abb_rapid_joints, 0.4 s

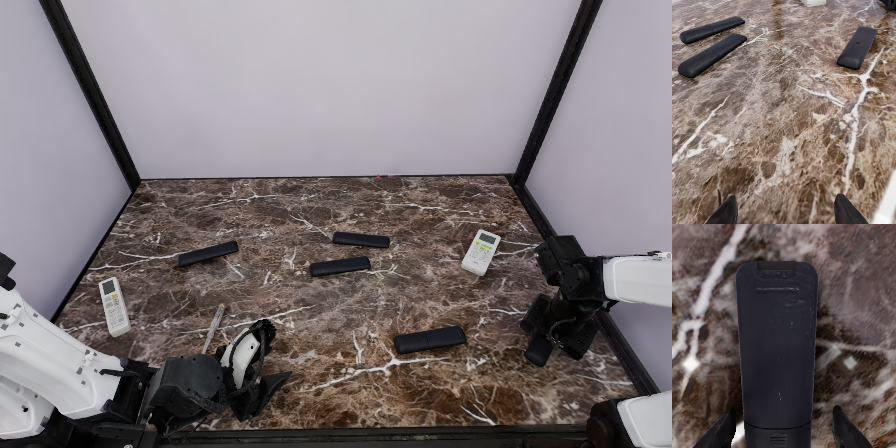R joints 9 77 32 -36 10 45, 214 -406 14, 16 -15 -97, -64 -77 1, 57. L joints -83 86 12 42 -32 -17, 128 99 57, 61 -65 -45, -73 -68 -1, 58. Camera -174 -20 663, 73 3 -68, 4 -100 -1
T_ROB_R: MoveAbsJ [9.3,76.7,31.8,-36.3,10.4,44.8], vmax, fine, tool0;
T_ROB_R: g_MoveTo 56.6;
T_ROB_L: MoveAbsJ [-82.5,86.5,12.5,42.2,-32.2,-16.9], vmax, fine, tool0;
T_ROB_L: g_MoveTo 57.9;

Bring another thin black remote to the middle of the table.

T_ROB_R: MoveAbsJ [9.3,76.8,32.9,-36.5,10.5,44.9], vmax, fine, tool0;
T_ROB_R: g_MoveTo 57.8;
T_ROB_L: g_MoveTo 58.4;
